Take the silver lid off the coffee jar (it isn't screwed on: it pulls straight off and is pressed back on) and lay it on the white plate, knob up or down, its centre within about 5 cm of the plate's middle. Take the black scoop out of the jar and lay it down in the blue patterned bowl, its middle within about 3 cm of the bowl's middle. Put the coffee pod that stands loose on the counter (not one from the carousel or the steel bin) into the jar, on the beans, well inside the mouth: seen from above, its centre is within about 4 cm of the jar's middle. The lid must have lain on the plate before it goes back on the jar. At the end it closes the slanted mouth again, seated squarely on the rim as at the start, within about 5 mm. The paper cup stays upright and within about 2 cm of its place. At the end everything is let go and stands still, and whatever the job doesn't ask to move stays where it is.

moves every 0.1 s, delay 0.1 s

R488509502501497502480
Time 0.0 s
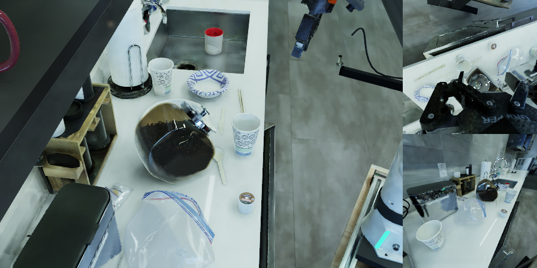C541 R561644483474594479462470412088e661588412

R475517504502494504480
R464525505503491505483
R467523504502492505493
R464524505502490506500
R462523507503489507500
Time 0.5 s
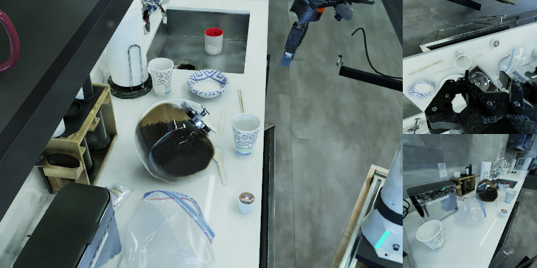C541 R552651484472594481470472409068e658586415

R458524508504487509500
R466520506503490507500
R465521506503489508500
R463522507503487509500
R459524508504485510500
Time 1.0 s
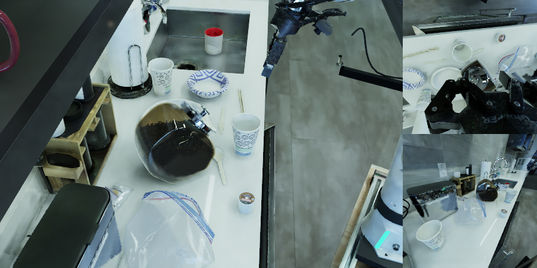C541 R540659486468593481485475404068e652583421

R468519507503489508500
R466520507503488508500
R464521508504486509500
R464519508505485510500
R463522508506483511500
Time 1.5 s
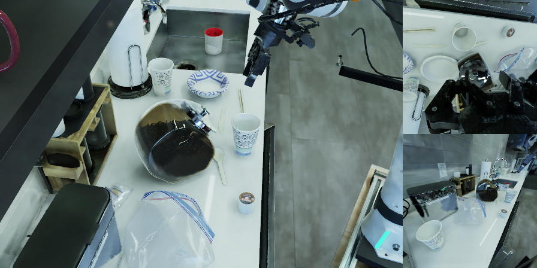C541 R528667488462590480503480402068e644581427

R464521508506483511500
R468518508505485510500
R472515508505485509500
R475511508506486509500
R478508508506487509500
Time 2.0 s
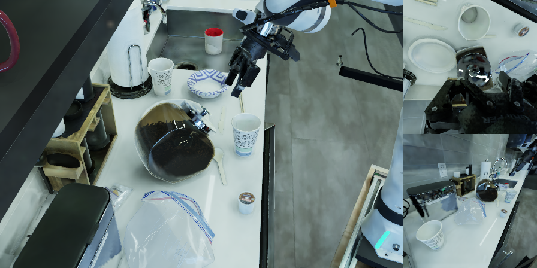C541 R518675489457587478523487404068e636580433

R480506507505489508500
R485503506503492506500
R486502505503492506500
R487502505504492507500
R486503505504490508500
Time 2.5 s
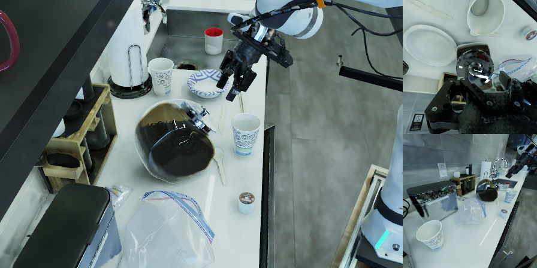C541 R515677489453585476535493407068e632580435

R487505504505490508500
R488504504504491507500
R490502505503494505500
R492500505502497503500
R492498505502498503500
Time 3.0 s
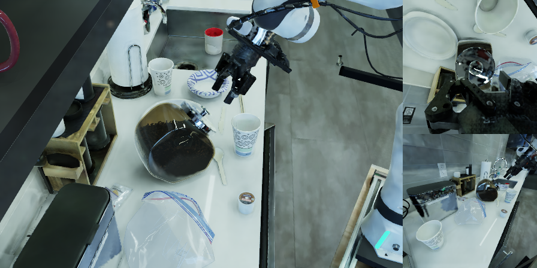C541 R513679489451583474544498410068e630580436

R493497505502499503500
R493497505
R495498504
R496499503
R498500502
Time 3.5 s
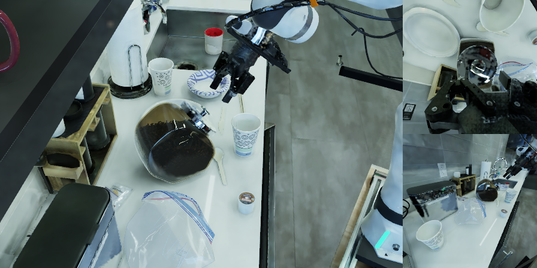C541 R511678490449583475545500411068e629580436

hold
hold
hold
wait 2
R495509497
R489517495
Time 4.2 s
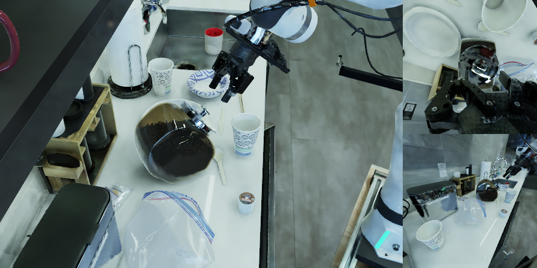C541 R511679490449582475545501410068e627580436

R486525494
R486528494
R488526495
R492518498
R493513499
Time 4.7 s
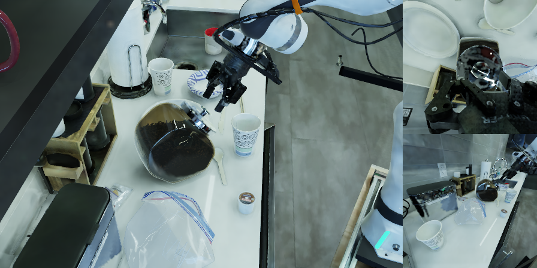C541 R506687488449582475545500411068e621580437

R494509500
R494508500
R495508499
R495508499500501499500
R494509499
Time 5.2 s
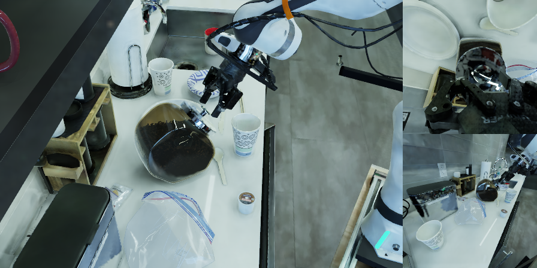C541 R504690487449582475544500410068e617580437

R495508499
R496506499
R498503500
hold
hold
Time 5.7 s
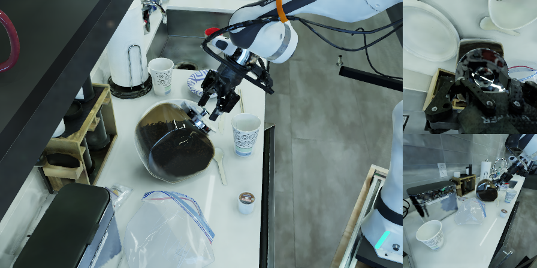C541 R503692487450583476544500410068e615581436

hold
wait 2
R500501499500500500460
R500501499500500500460
R500501499500500500460
R500501499500500500460
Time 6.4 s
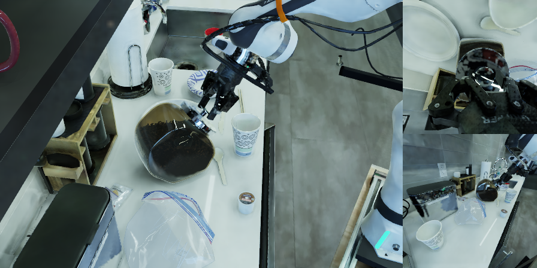C541 R503692487450583476544500410045e614581436

R500501499500500500460
R500501499500500500460
R500501499500500500460
R500501499500500500460
hold
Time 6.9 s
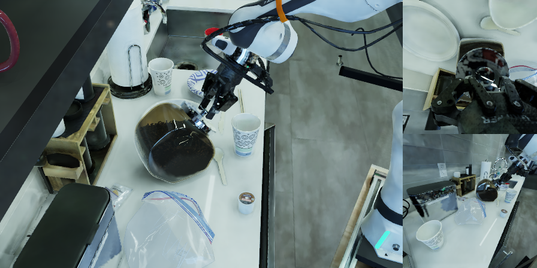C541 R503692487449583476544500410042e615581436

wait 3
R502495500
R504490501
R513480506
R523469511
R523469511
R520470508
R516475503497501501490
R513483498497500500490
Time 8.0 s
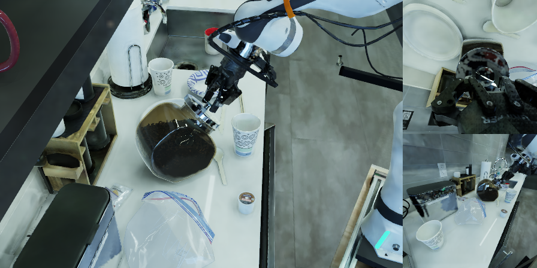C541 R505687491449583477544503410042e619580437

R512490495497500499490
R511493495497500498490
R510493497
R507493498
R504495500
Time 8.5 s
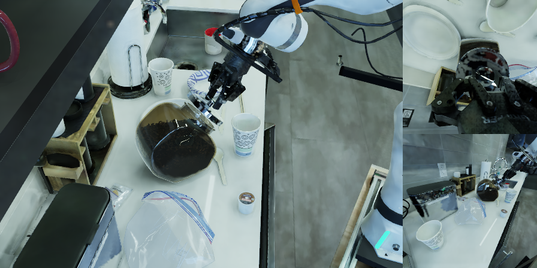C541 R508685490450583475544500410042e622580437

R502498500
hold
R499502500
R499502501
R498502501
